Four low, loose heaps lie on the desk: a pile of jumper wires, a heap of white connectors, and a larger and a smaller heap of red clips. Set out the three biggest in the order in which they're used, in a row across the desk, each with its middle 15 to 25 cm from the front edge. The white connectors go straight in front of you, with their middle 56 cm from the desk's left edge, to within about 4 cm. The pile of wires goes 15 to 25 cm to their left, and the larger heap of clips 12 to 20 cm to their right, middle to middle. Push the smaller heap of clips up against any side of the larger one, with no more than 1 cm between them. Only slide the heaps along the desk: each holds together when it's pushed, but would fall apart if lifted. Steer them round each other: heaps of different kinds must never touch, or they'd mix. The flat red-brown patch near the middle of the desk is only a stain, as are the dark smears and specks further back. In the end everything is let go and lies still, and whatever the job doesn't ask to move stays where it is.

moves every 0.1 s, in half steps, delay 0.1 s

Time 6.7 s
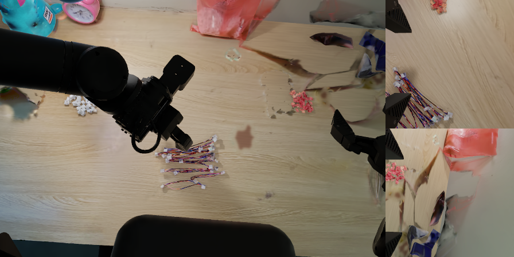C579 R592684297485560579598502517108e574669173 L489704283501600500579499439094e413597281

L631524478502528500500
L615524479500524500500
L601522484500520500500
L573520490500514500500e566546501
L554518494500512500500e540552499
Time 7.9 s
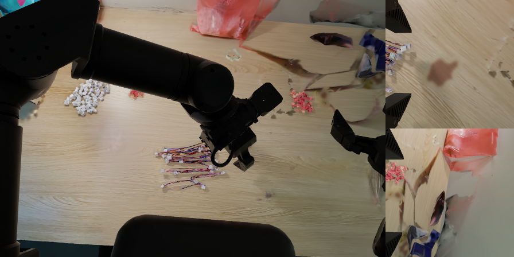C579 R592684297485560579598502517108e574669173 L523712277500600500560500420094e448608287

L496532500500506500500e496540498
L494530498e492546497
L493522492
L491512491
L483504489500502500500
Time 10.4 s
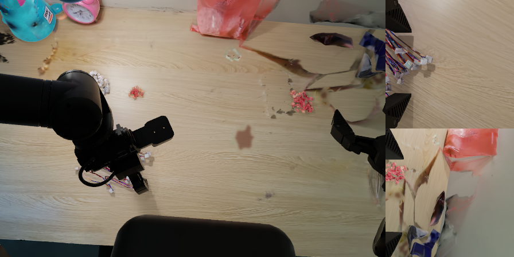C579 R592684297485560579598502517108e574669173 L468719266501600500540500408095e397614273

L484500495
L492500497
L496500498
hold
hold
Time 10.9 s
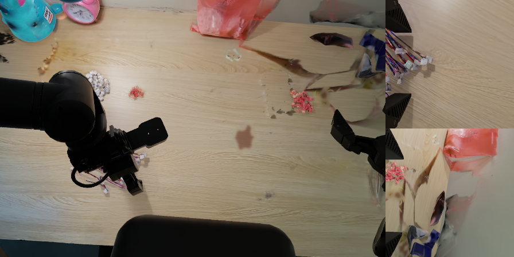C579 R592684297485560579598502517108e575669173 L466719265501600500539500408095e394613272

R498504504496488498460 L510478503
R494510506490476497460 L521456508
R497516512483462493460 L519428515
R495518514479452492460 L509414515
R497520518479444488470 L499440538502504500460
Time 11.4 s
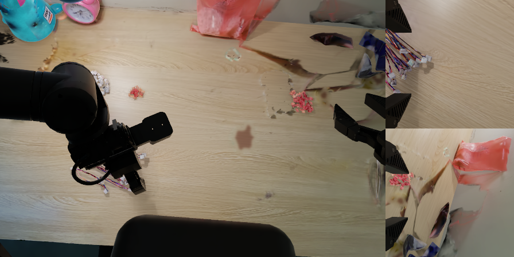C579 R590687298471567568593502538067e589664178 L468709266500600499539499408095e396609273

R498524520479440484480 L490472559502506500460
R498528520478440480491 L481488588502508500460
R495528518480438479500 L476490606502510500460
R495526518482438477500 L475498614502508500464
R499528518484440475500 L474508608502508500475e511484507
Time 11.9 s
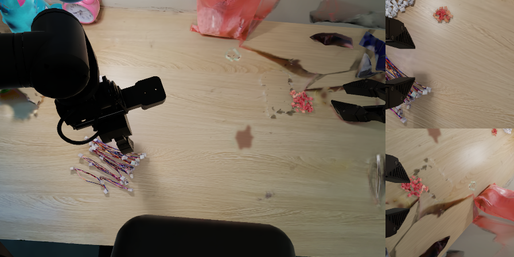C579 R587693302453582533560501580043e617646195 L463703285500600500531500405042e396603273

R498526520488438473500 L479516594500506500487e515478509
R500524520490438471500 L476518584500506500500
R500522522496438470500 L482520559
R496520526498440472500 L487516541500502500500
R492520527502440474500 L496508520
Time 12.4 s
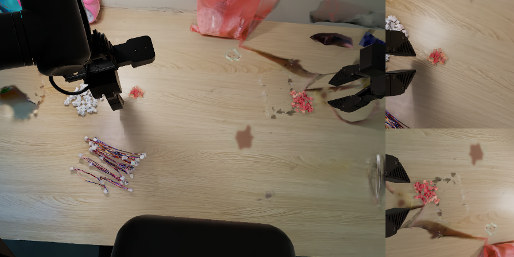C579 R587700306466594502507501600043e624633217 L458707306501600500526500403023e398602275

R488520529504438476500 L498502506
R490522525506438475500e480498558 Le506488504
R490522527510440475500e484490551 Le506486504
R496516524512446477500 L498500504
R494516521511452483500
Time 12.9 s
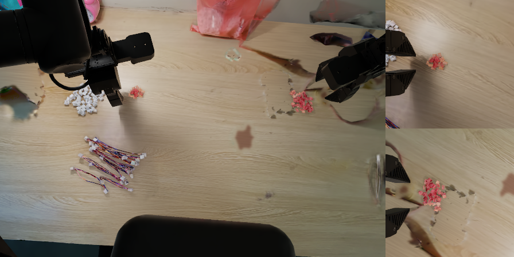C579 R585706311491599495454500589043e619635231 L458707307501600500525500403023e399600275

R495512514509464487500
R495510512507476491500
R496504506504488496500e503488510
Re504488506
R504498502
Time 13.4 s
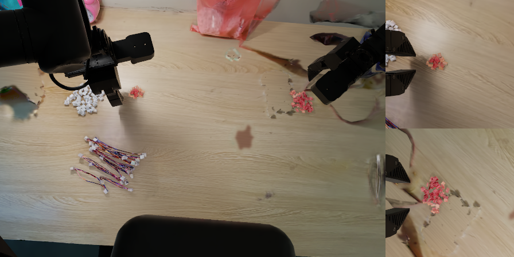C579 R584708314500600500434500575043e617635235 L458708307501600500526500403023e399600275

hold
hold
R498514500
R498528498
R498536494
R497536492
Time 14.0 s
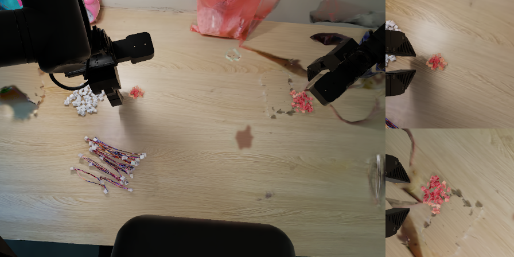C579 R584710315500600501434500575043e617634236 L458708307501600500526500403023e400600276

R493526490
R491516489
R483508483e508492493
R476504478e511490491
R474500468500496500500
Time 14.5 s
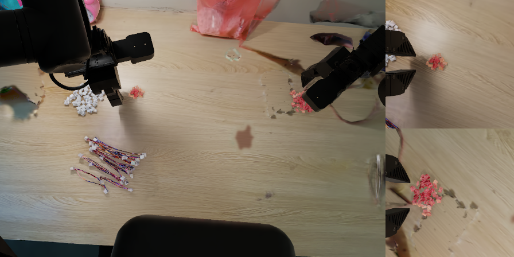C579 R581716312500600500434500575043e617635234 L458708307501600500526500403023e400600276

R467500462500494502500
R460504449498494500500
R453504441498494500500
R449504434498492500500
R449504430500492500500
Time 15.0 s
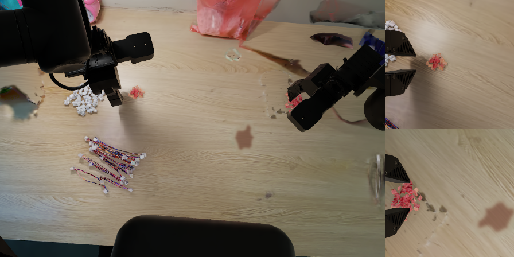C579 R573715303500600500432499573043e620634230 L458708307501600500526500403023e400600276

R446504428500492500500
R447504430498490500500
R445502432498490500500
R447502432498492500500
R451502435498492500500
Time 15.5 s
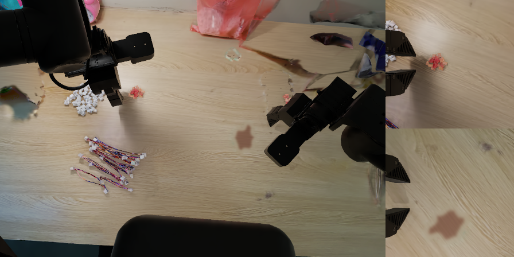C579 R560715287500600501427499568043e621635225 L458708307501600500526500403023e400600276

R455502441498492500500
R460502451500492500500
R462502455498494500500
R471502462
R476502472500496500500e498500504
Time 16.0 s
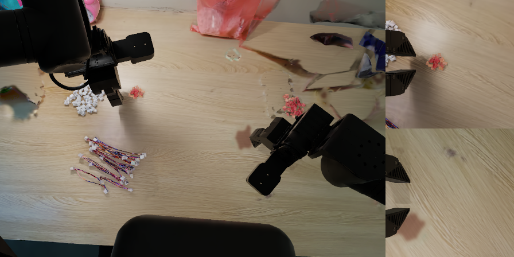C579 R549715273500600500423500564043e621638223 L458708307501600500526500403023e400600276

R484502479e502494506
R489498489
R496498496
hold
hold
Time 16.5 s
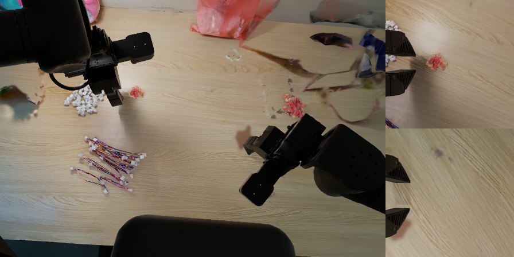C579 R546716270500600500422500563043e620637223 L458708307501600500526500403023e400600276

hold
R507488508
R515476517
R516458521500498500500
R513448519
R523458536
R534472556502498500500
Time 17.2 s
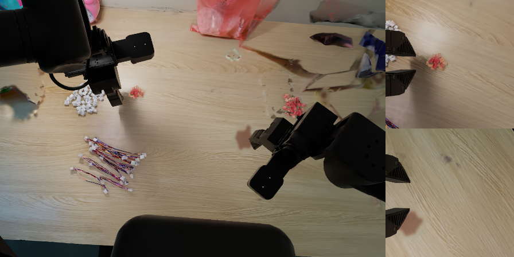C579 R548708273500600499421500562043e622634225 L458708307501600500526500403023e400600276

R559482588502496500500
R573482611502494500500e500474532
R582490624502498500500
R578500625502496500500
R568512607
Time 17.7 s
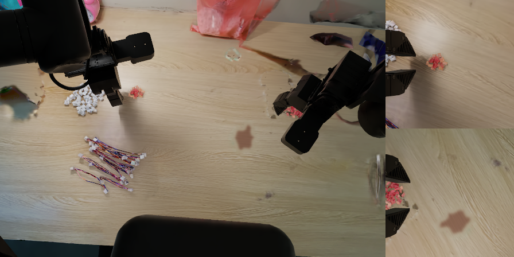C579 R562704293500600499418500557043e622629230 L458708307501600500526500403023e400600276

R559516594502498500500
R541516567
R530514550
R514508525
R505502510
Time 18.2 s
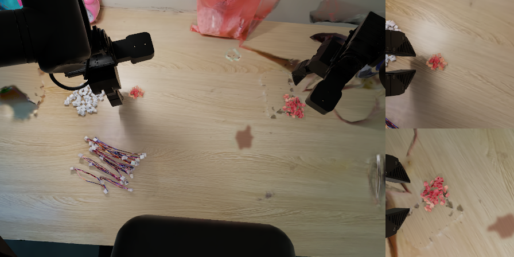C579 R575708313500600500417500555043e616631241 L458708307501600500526500403023e400600276

hold
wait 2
R502516498500500500494
R504532496500500500494
R503538490498502500495
R501536488
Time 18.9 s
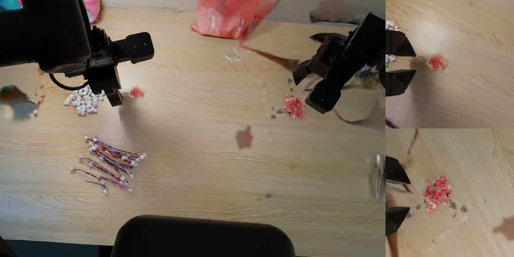C579 R576711314500600501417499556038e615632241 L458708307501600500526500403023e400600276

R497526488
R493518486
R487508481
R484504473
R481502465
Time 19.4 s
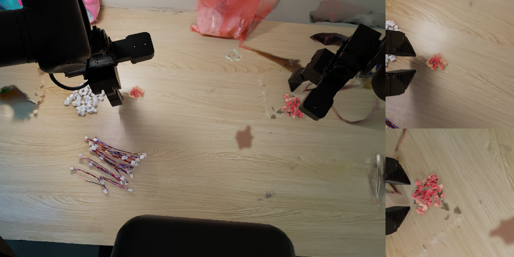C579 R574716311500600500417500556037e616633239 L458708307501600500526500403023e400600276

R477502462
R470502452500502500500
R466502444
R459502437
R457502433498502500500
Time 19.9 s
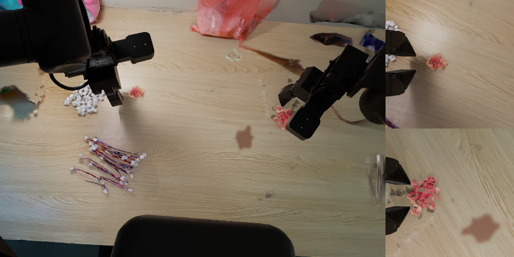C579 R567716300500600501418499557037e619633233 L458708307501600500526500403023e400600276

R457502429
R457502429
R457502431498500500500
R459502433498502500500
R463502439
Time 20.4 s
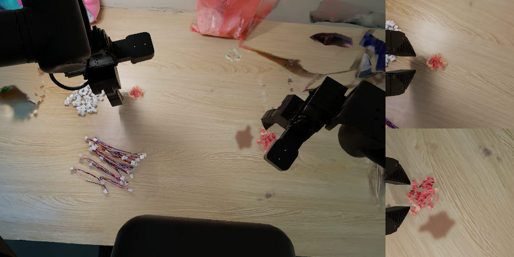C579 R555716285499600500419499559037e621634227 L458708307501600500526500403023e400600276

R466502442
R470502452
R475502456500502500500
R479502465
R481502467e500498502
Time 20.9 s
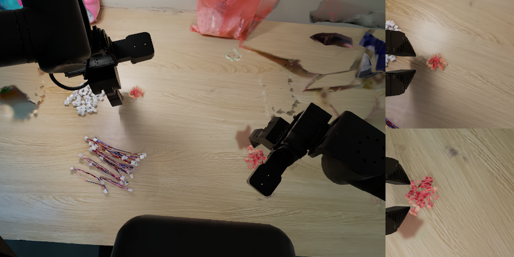C579 R548716274500600501420499560037e621636225 L458708307501600500526500403023e400600276

R488502479e500496506
R493498488
R498498496
hold
hold
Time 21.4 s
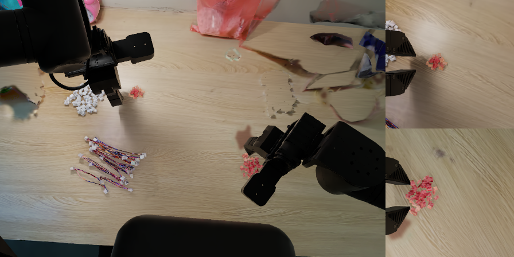C579 R546716270499600500420499560037e621635225 L458708307501600500526500403023e400600276

hold
R509488507 L502514502
R515474517 L504530502
R515458519 L502538500
R513448513 L502536498
R534456503500500500540 L506526502
R558470500500500500540 L510516501
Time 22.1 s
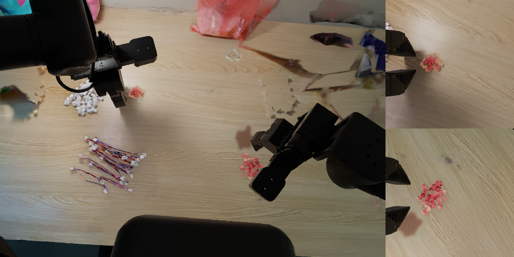C579 R549708272499600499420500560041e624630224 L459714308501600500526500403023e402603277

R596474497502502498540 L520508504500502502500
R620472491502500498540 L529502508500506500500
R635480488500502498533 L537500511500518500500
R640488489500502498522 L541502515500526500500
R641500487500502496510 L547502511500532500500
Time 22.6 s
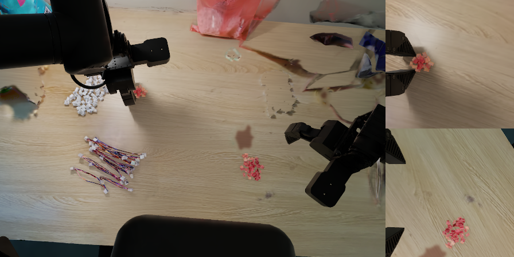C579 R574702270498600500420499559102e632607211 L466715310501600500517500401023e408603280

R639508488 L545500511500534500500
R623516487 L545500507500536502500
R611518488 L544500505502536502500
R581518488 L546502499500536500500
R560516492 L548502496500536500500
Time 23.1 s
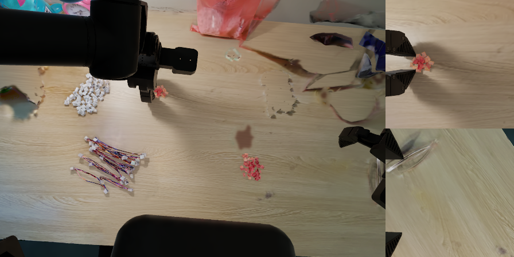C579 R603704267500600500420500560108e632593203 L479715312501600500485500401023e420600285

R528510494 L550500494500534502500
R512504497e498490504 L553500490500534500500
L557500484500536500500
L556502478500536502500
L562500471500534500500
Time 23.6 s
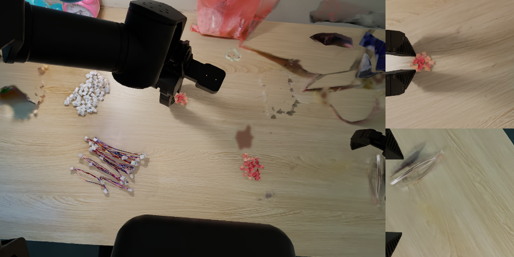C579 R609706266500600500420500560108e632592203 L493715309500600500454500411023e431599287

L564500467500532500500e538516503
L561500461500528500500e536522503
L565502451500526498500
L560502449500522500500
L560502445498520500500
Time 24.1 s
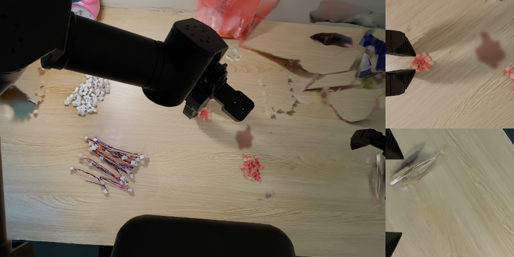C579 R609706266500600500420500560108e632592203 L509715300500600501433501426023e442601287

L556502444498516500500e534532499
L554500446500514500500e528538498
L552502440498510498500
L548500444498510498500
L537500455
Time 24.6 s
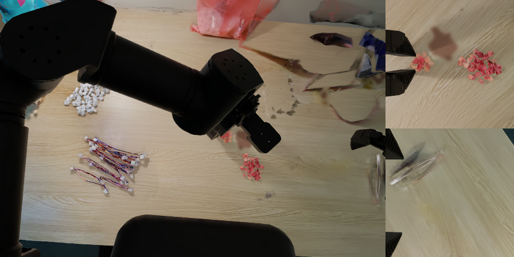C579 R609706266500600500420500560108e632592203 L522715287500600500424500435023e451606287

L533500459e518536495
L526500466500502500500e506548496
L521502464
L514502477
L511502483
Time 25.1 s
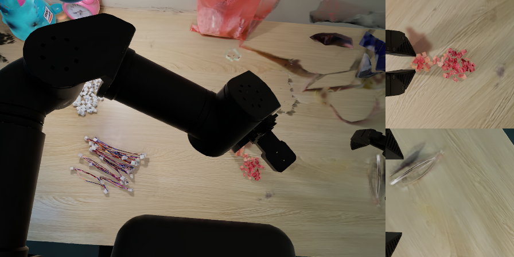C579 R609706266500600500420500560108e632592203 L528715279500600501422500437023e456613286

L505500490
L503500492
hold
hold
hold
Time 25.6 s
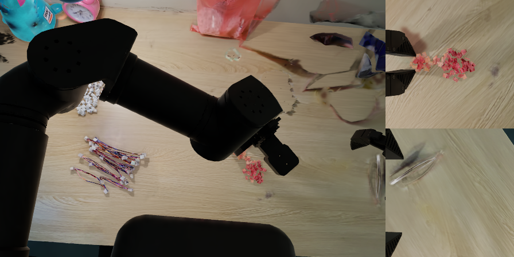C579 R609706266500600500420500560108e632592203 L529715278500600500422500437023e455615285

hold
L493488509
L485474517
L485458519
L489450511
L469462512500494500540e456494507
L447476520500488500540e436506507
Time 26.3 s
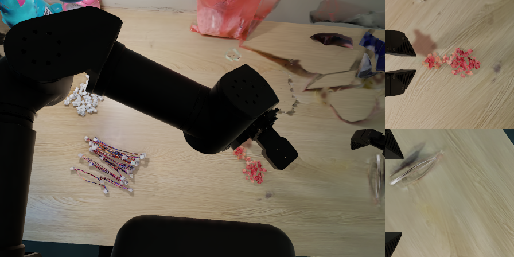C579 R609706266500600500420500560108e632592203 L526707280500600500423500437027e450611286

L413486521498482500537
L394482526500478498519
L382484531500474500509
L384486529500474500500
L382490531500476500500
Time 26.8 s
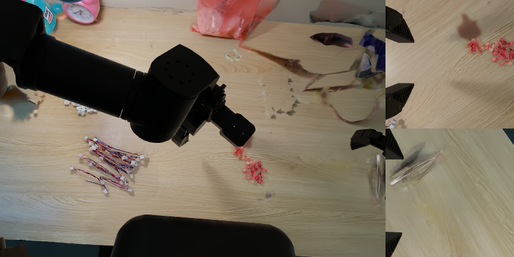C579 R609706266500600500420500560108e632592203 L502703287500600500436500423068e426610286

L378492531500476500500
L380496531500474500500
L382500531500474500500
L382504531500476500500
L380508531500476500500
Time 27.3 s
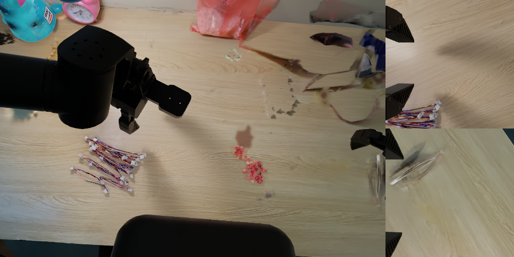C579 R609706266500600500420500560108e632592203 L471702296500600500455500411068e399607275

L380512531500474500500
L380514531500474502500
L380518533500474502500
L380520533500474500500
L390520528500476500500
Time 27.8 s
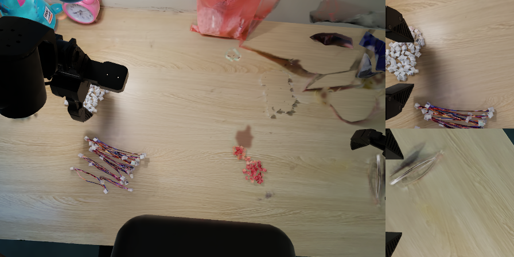C579 R609706266500600500420500560108e632592203 L441706303500600500475500403068e381607259

L402520525500478500500
L429516519500484500500
L447514514500488500500
L474508506
L488504501
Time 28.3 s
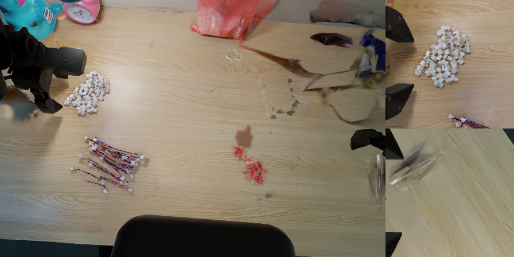C579 R609706266500600500420500560108e632592203 L423709309501600500489500401068e375608251

hold
hold
L500516500
L502530500
L504534496
L504532496
